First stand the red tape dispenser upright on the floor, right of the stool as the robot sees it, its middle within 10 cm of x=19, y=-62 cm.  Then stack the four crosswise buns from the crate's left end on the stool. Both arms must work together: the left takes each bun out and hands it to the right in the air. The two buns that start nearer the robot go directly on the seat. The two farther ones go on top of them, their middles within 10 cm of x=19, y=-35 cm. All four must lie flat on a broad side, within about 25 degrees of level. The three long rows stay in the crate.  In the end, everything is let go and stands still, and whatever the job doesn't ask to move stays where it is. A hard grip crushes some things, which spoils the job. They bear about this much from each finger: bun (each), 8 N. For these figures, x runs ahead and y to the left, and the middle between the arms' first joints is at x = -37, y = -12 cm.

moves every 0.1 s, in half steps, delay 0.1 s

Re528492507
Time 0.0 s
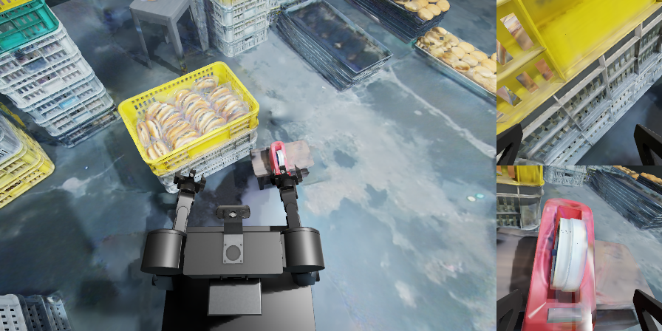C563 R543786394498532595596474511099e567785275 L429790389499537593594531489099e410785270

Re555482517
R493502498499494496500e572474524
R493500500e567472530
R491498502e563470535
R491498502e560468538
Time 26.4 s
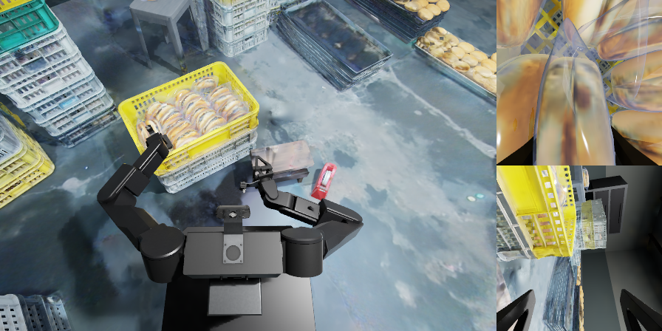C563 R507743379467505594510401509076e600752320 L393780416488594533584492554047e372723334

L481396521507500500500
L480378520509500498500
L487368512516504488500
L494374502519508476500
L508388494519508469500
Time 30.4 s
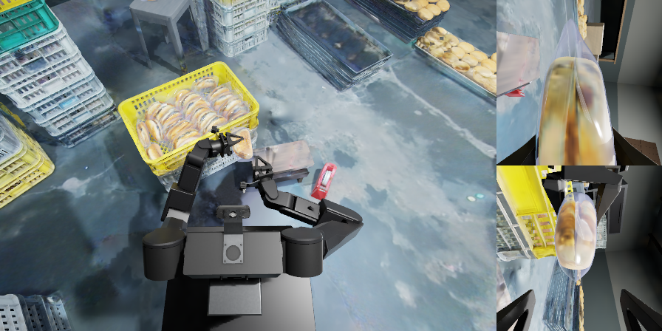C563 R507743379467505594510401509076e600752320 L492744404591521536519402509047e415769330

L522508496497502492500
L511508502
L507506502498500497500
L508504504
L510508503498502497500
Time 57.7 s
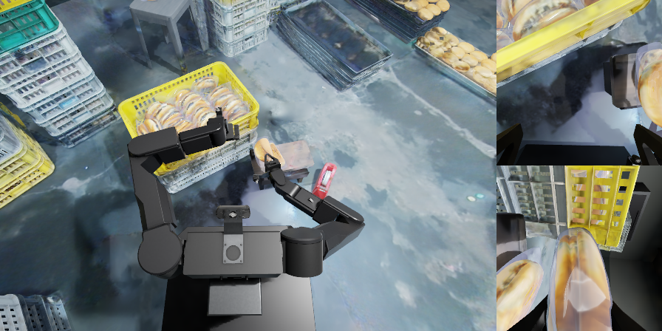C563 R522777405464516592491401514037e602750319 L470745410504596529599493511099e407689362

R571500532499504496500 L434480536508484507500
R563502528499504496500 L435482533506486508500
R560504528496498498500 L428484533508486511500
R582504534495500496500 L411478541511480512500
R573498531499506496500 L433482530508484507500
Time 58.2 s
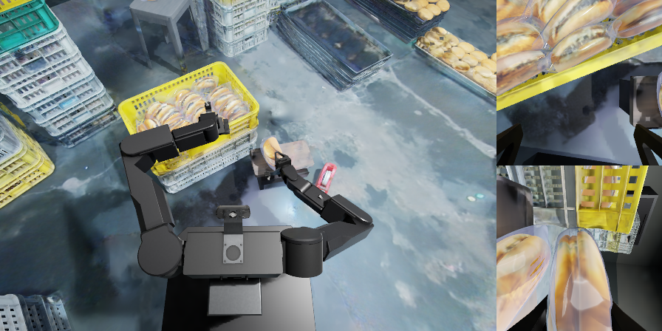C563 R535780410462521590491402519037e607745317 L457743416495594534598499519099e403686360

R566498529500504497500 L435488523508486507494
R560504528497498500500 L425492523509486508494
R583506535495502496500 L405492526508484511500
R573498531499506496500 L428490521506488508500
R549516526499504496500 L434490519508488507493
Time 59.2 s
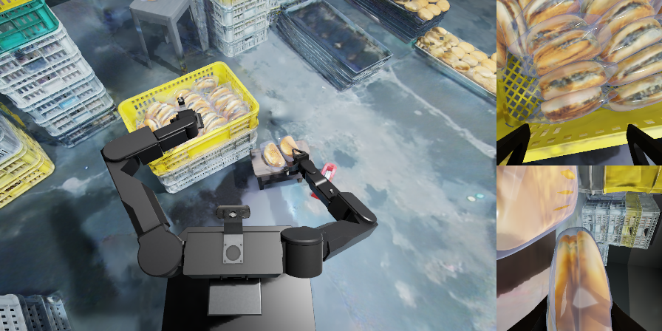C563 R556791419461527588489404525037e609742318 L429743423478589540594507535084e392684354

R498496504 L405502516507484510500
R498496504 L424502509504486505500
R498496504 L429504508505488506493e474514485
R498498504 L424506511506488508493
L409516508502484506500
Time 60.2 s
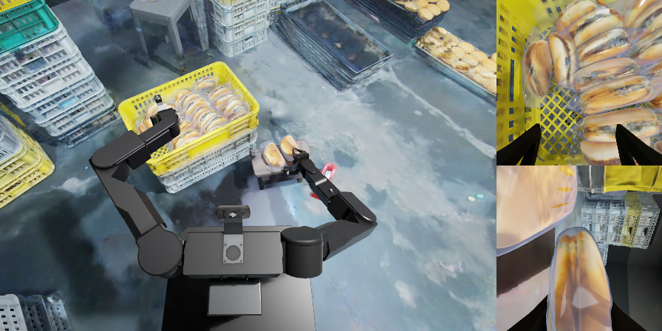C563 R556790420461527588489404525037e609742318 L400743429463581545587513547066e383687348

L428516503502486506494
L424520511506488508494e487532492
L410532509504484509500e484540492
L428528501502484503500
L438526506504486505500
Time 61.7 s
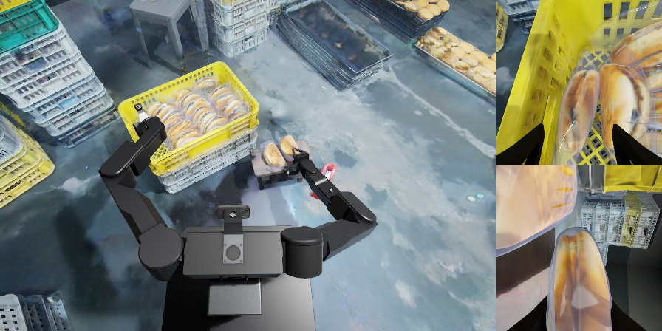C563 R556790420461527588489404525037e609742318 L369762436445571544575519564060e382704348

L484514502
L481514501501494502500
L481514501501494502500
L487510499
L489504498
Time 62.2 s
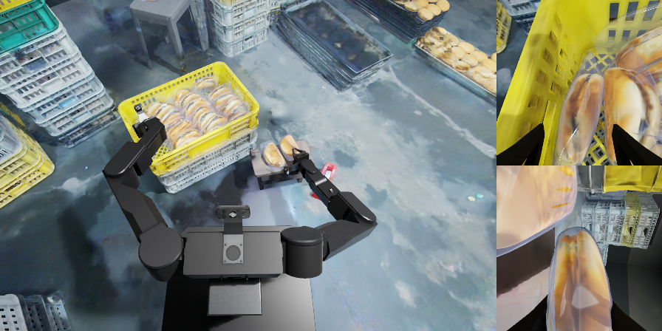C563 R556790420461527588489404525037e609742318 L367765437443570543573520565060e384706349

L490500500
L490500500
L492500499
L492500499
L494500499
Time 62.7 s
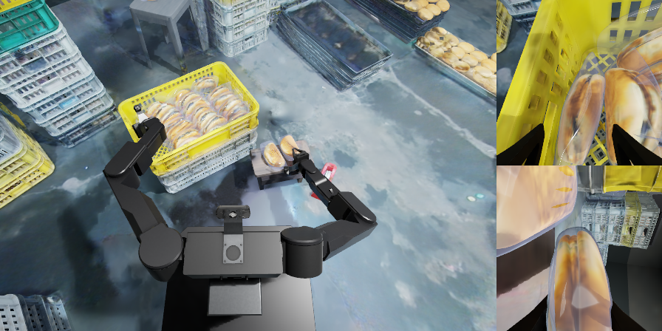C563 R556790420461527588489404525037e609742318 L367765437442570543573520566060e384707349

L496500498
hold
hold
R500510500 L494520499
R499522498 L490540500
R500534497 L489550498
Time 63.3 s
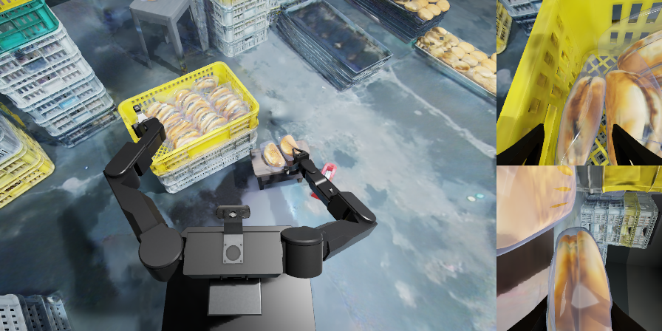C563 R556791421461526588490403524037e608742319 L365768437442569544573519566060e385708349

R501538494 L492546499
R504532495496500498519 L494532505
R502530493496500498519 L494528505
R501524492496500498512 L495528504
R500520490 L496530501
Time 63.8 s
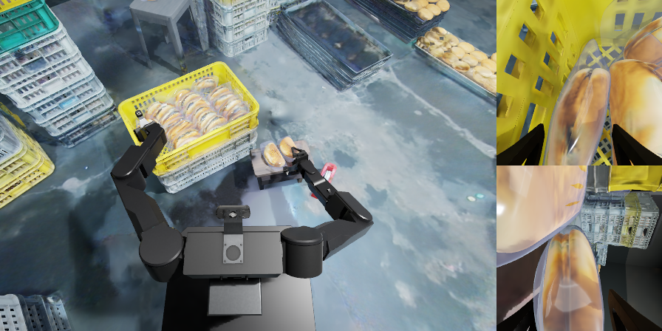C563 R556794422461526588490403524055e607744319 L364776438442569543573520566060e387714351

R513516463 L497528502
R523514441 L497524502
R529514429 L497516502
R520504456 L498510501
R508496467 L504508499500502497488
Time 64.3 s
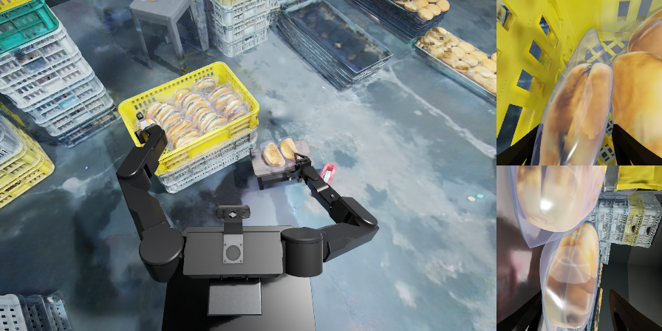C563 R560797414462528588488404525055e610743314 L363781439442569543572520566060e390717352

R504496465 L507506500499504496488
R510502460 L507504500499504496494
R516504464 L510502503499504496500
R510500470 L511502502499506496500
R507500472 L511502502499504496500
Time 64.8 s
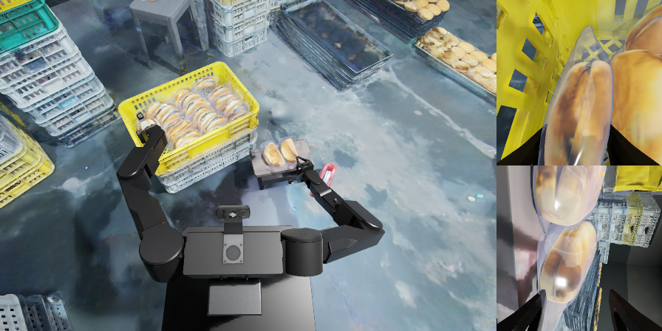C563 R562796408461527588489404524055e613741311 L363782440444570544574519565049e390717352

R508502474 L511502502499504496500
R508502474 L511500502499504496500
R508504474 L511500502498506497500
R506502478 L510500503
R505502484 L505498504498510494500
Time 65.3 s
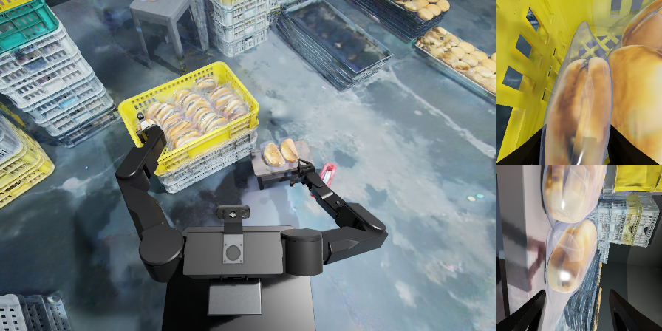C563 R563796405461527588489404524055e615740309 L364783440446571545575517563049e388716351

R503500488 L502498503497516490500
R502502489 L498494501500510493494
R502502489 L497494500500502500494
R503502488 L498494501
R503502490 L497494502
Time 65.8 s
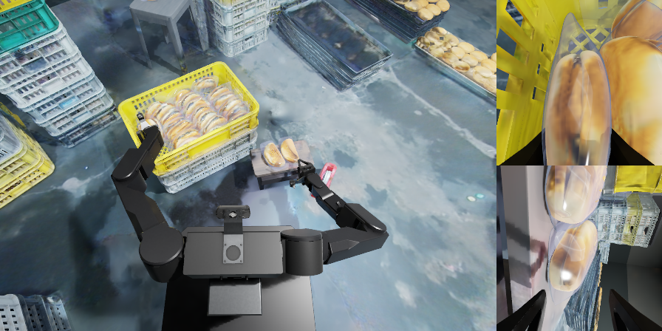C563 R563796404461527588489404525055e615740308 L366784440453575547580514558044e386716349

R502500496 L497494502
L497494502
L497494502
L497494502
L497494502
L497494502
L498496501
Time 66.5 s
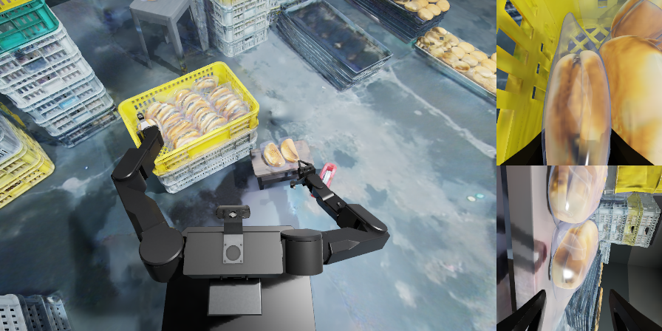C563 R563796403461527588489404525055e615739308 L366784440453575547581514558044e386716349

L498496501
L498496501
L498496501
hold
hold
hold
L497500500500500500504
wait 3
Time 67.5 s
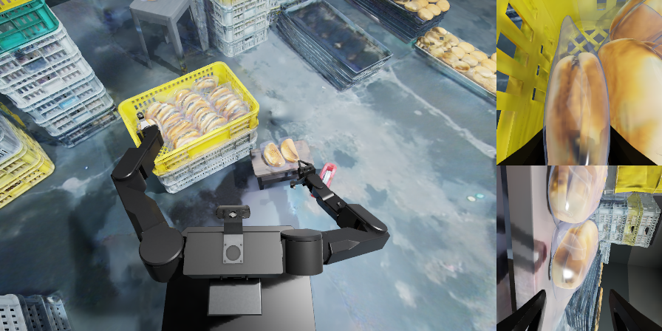C563 R563796403461527588489404525056e615739308 L366783440453575547581514558047e386715349

L498504497
L498504497
L498504497500500500495
L498504497500500500495
L500504497
L504504499
L504502499
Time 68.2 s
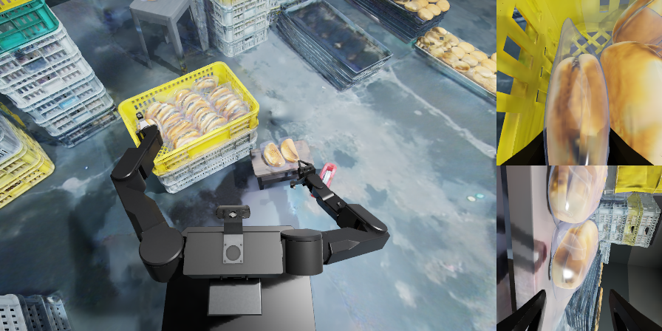C563 R563796403461527588489404525056e615739308 L365783440453575547580514558043e386715349

L506502501
hold
hold
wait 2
R500478480504502505514 L504490495
R502456459506504508514 L506478488
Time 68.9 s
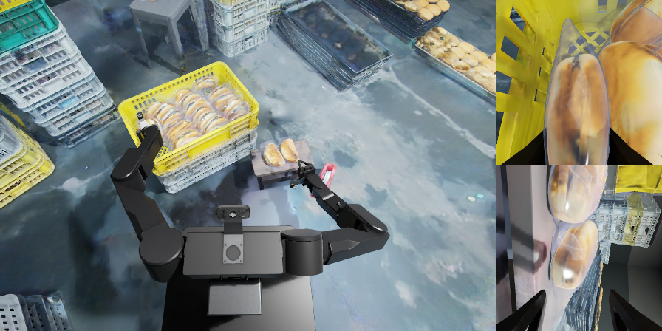C563 R563796403461527588489404525058e616739307 L366782440453575547580514558043e385715349

R500446450508502507508 L508470487
R480442460508502507500 L506464491
R459438468506500508500 L509456496
R447440469507498510500 L512452499
R434438474506500508507 L512432496
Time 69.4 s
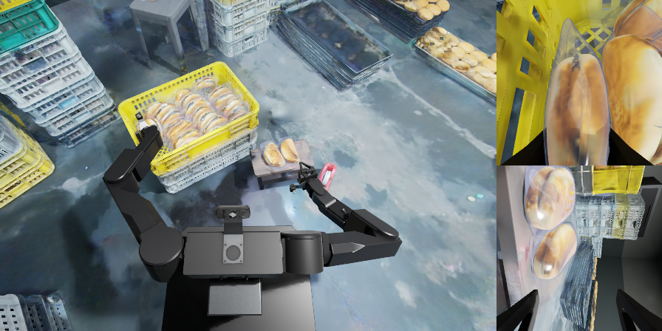C563 R560782393464520591496402520069e620733301 L367777435453576546580514558043e380711345

R418438476505500506507 L514412492
R399424478510496510500 L526390505508508491500
R396422480510496510500 L538386514513512483500
R391420483509496513500 L545398521515516477500e473472473
R390414482509496513500 L553406528517518470500e477486475
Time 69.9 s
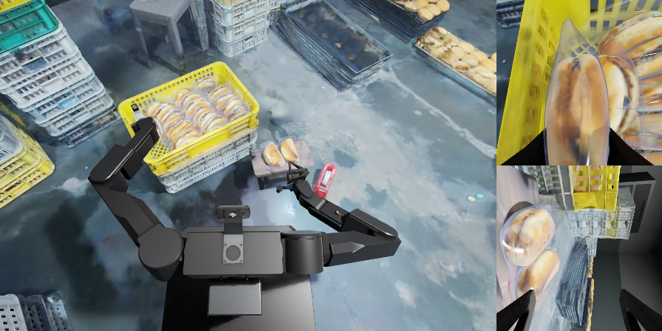C563 R544771387467518593499402518075e619734302 L373758435461578550584507554043e375703342

R393420480510498510500 L558420522518516467500
R391418481511496512500 L563430511515516467500
R401430481509494513500 L566442501514516472500
R417436485508496511500 L568456492509514476500
R431446487506498508500 L569472486506512478500
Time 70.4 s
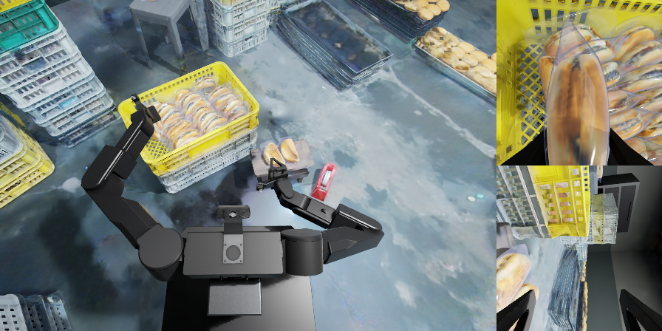C563 R522754383468511594505401513075e611744312 L390742437493578563588476540043e370702336

R429444485506496508500 L571484482506512478500
R429446485506498508500 L572496477505512479500
R429446485507498510500 L571496472503512480500
R447460489506494508500 L547494483503508488500e498528494
R472478496504494505500 L548490484505508486500e499532496
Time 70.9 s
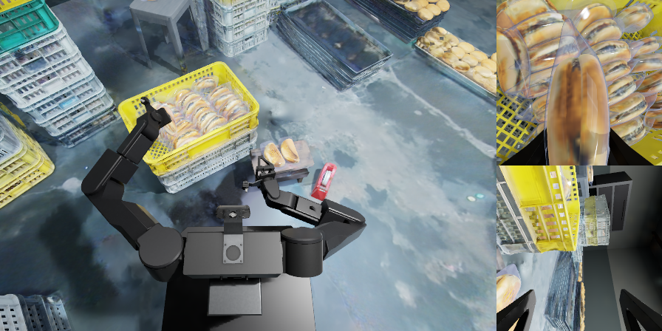C563 R509745380468507595509401511075e602750319 L405741432510576564586461532043e368706334

R494492502 L563496481503508480500
R494494502 L581496475505512479500
R494494502 L558492484503510488500
R494494502 L563494484502512486500
R497496502 L569490482503510480500
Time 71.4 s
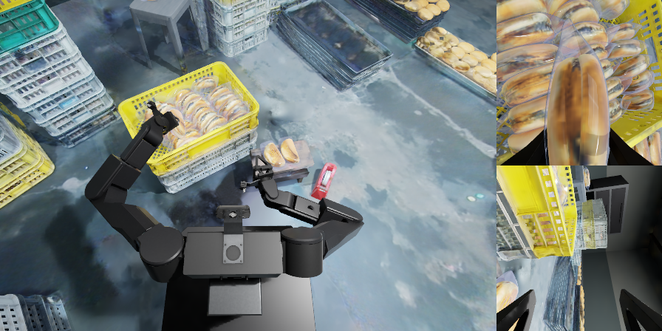C563 R508744380467506594510401510075e601751321 L417740427524572565582449526043e368713333

R497498502 L583494474503512478500
L563496484504510485500
L560494483504510485500e514538505
L567492480504510482500
L585494474503514478500
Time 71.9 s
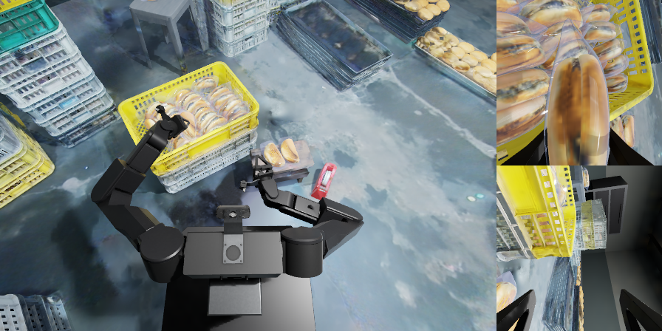C563 R507743380467505594510401509075e600751321 L429740423537566565576438521043e370719332

L563496481501512484500
L555492484504508485500
L564490483505510479500
L586498472502516476500
L560500481501510484500e529546506
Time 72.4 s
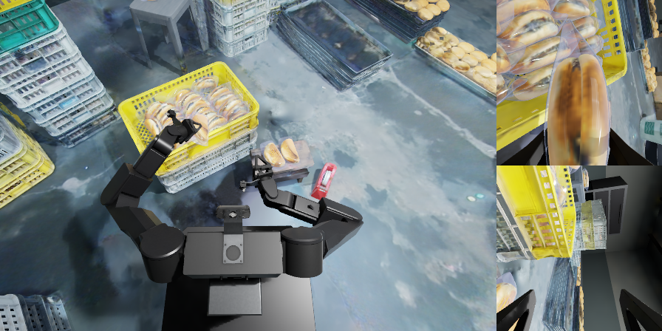C563 R507743380467505594510401509075e600751321 L447740418554557562565425513043e374729333

L554496482501508484500e532550506
L567494483501510477500
L581498478499514476500
L582504477497514475500
L576502479497514472500e553564501
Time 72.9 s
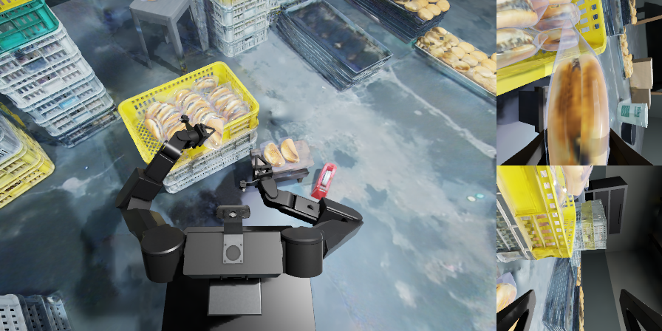C563 R507743380467505594510401509075e600751321 L462741413568548556553416509043e382741334

L570504481497512475500e554564500
L571506482495512474500
L571504482495514474500
L561506488493510478500
L562516489491510477500e562556494
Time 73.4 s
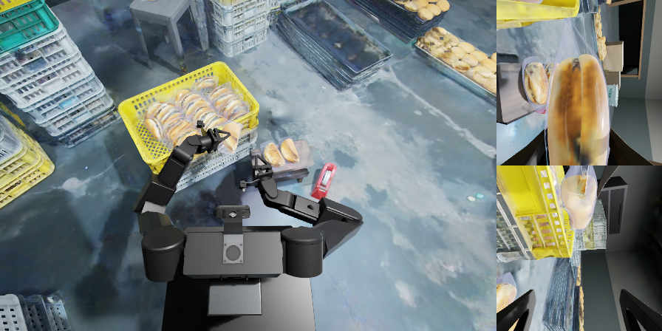C563 R507743380467505594510401509075e600751322 L480742407582534546535407505043e394754334

L560514491491510474500e569558489
Re500492507 L561516492491508474500
Re502492509 L533514498492504486500
L521510502494502489500
R506502501 L526506501496504488500
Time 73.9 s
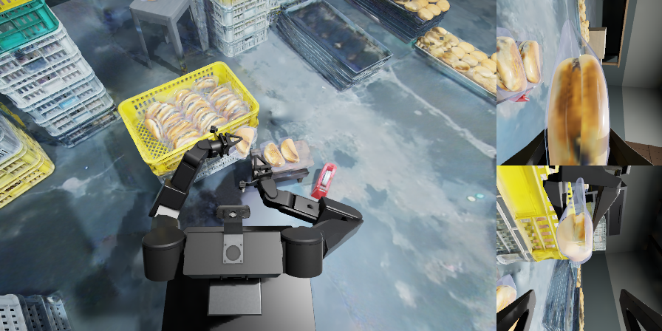C563 R506743379466505594511401509075e600750322 L491743404589523539522403506043e404762332

R504502499 L532512496493506488500
R504502499 L528512497493504490500e540526493
L520512500494502492500e536524491
R503502500 L520506503494500489500
L514508502495502494500
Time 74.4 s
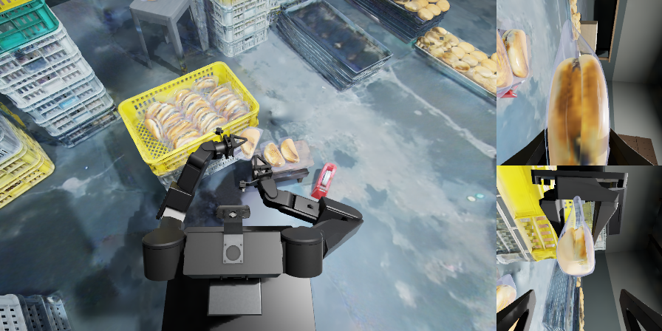C563 R507743379466505594511401509075e600750322 L498744403592516535514401507043e411766331

L514508502495502494500
L516508501495502494500
L516508501495502494500
L510508503495502496500
L505508504
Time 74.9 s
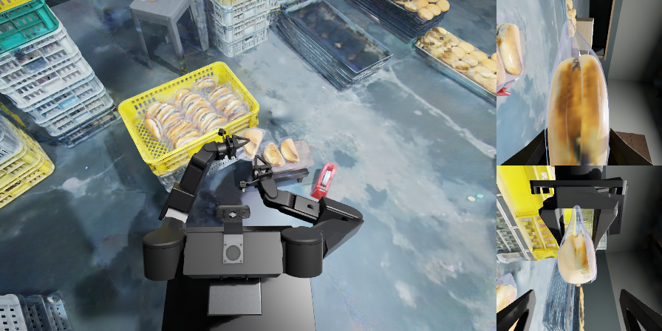C563 R507743379466505594510401509075e600750322 L500744402593513533511401507043e413768330

L504506505
L502504503
L502504503
L502502503e510506497
Le510506497
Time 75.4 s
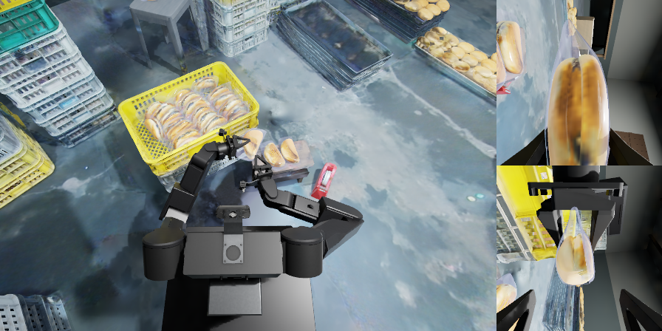C563 R507743379466505594511401509075e600750322 L500745402594513532511401509043e413768330

hold
L497504502
L497504502
L497504502
hold
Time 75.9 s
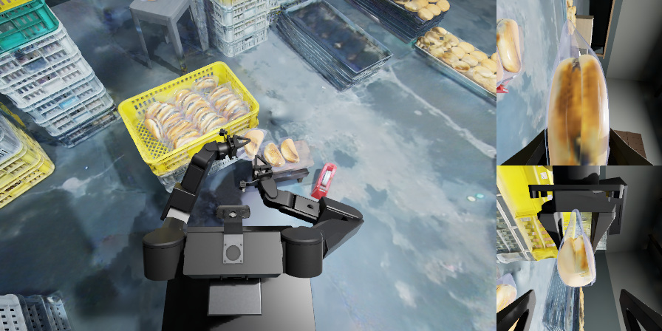C563 R507743379466505594511401509075e600750323 L500745403594513533510401510043e414768330

hold
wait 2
R503504528
R504508552
R510512564500506497500
R509508543502506499500
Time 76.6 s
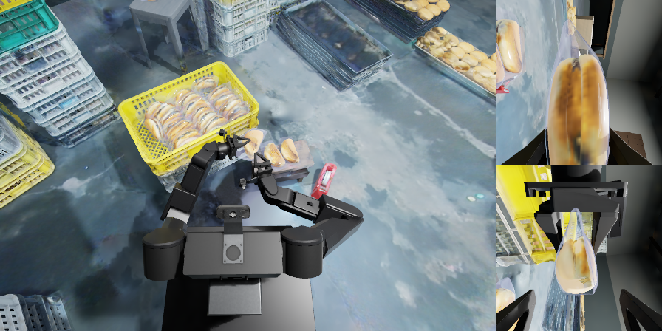C563 R507744386466506594510401510075e600749324 L500745403594513533510401510043e414768330

R497502532501502502491
R488500531501502502491
R489498536501502502494
R490498530
R493500525
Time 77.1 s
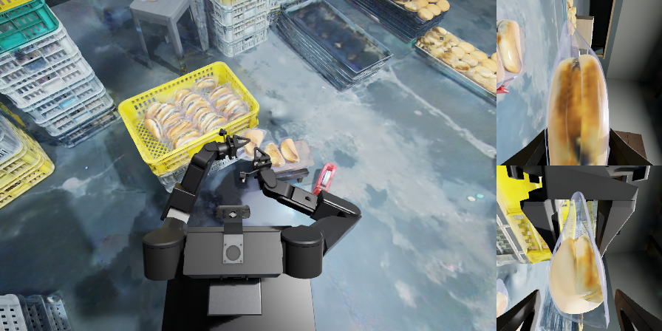C563 R506745392466505594509401509066e598748327 L500745403594513533510401510043e414768330

R491498522
R490498520
R491498522
R491498522
R492498516
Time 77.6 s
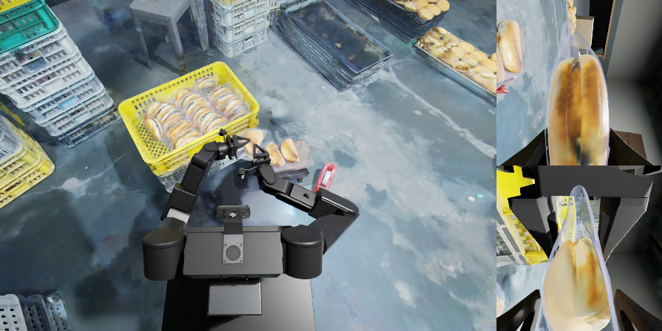C563 R505745396466505594510401509066e597748328 L500745403594513533510401509043e414768330

R494498509500502503475
R495498506500502503475
R494498505500500503487
R494498505
R496500505
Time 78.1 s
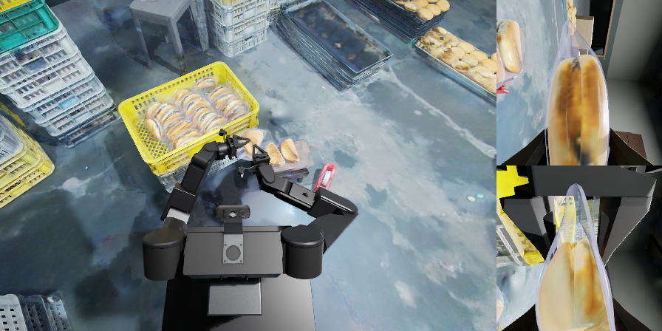C563 R505745396467505594510401509042e596749329 L500745403594513533510401510043e414768330

R495500504
L502498496
L502500496
L502498496
hold
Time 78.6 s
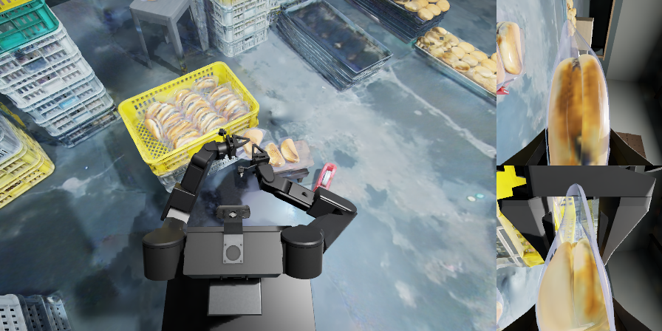C563 R504745397467505594511401509042e596749329 L500745403593513533510401510043e414768330

hold
hold
L502500499502500499527
L502500499502500499527
L502502499500500500516
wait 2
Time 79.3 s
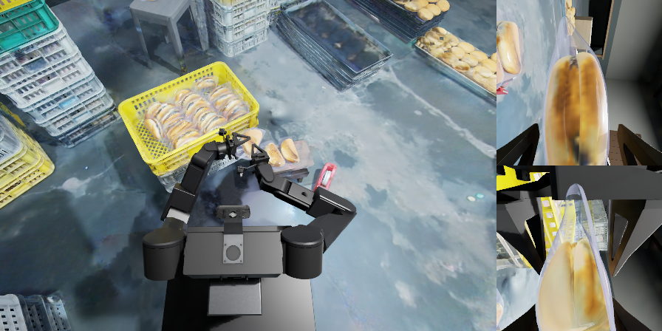C563 R504745397466505594511401509042e596749329 L500745403594512533510401509069e414769330

R504498499
hold
R530504510 L473496490
R557510520500498497500 L446490480
R585518532498502494500 L425484479501496502500
R564522523498506494500 L436484495502494503500
R547534517497498492500 L448480504503494508500
